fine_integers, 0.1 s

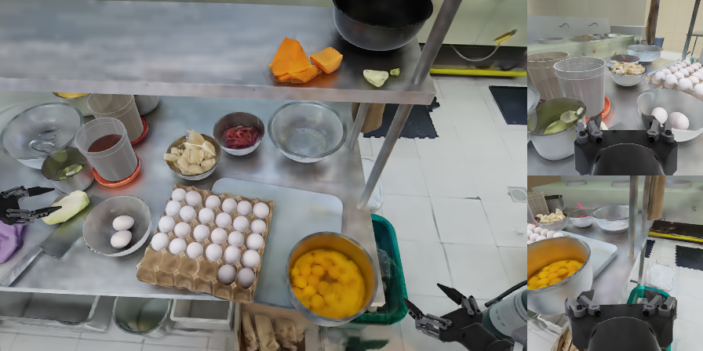R 298 -445 146, 76 34 -56, 38 -92 -3, 89. L 501 467 117, 56 -73 -38, -78 -62 4, 71. Camera 58 -122 882, 58 4 -81, 6 -100 0
29777,-44452,14575,-25572,-4872,-13404,8861,50077,46715,11666,20452,-9545,13417,7084

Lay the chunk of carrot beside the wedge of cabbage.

29780,-44443,14564,-25582,-4875,-13393,8947,50810,41195,16239,19732,-10031,13219,7206
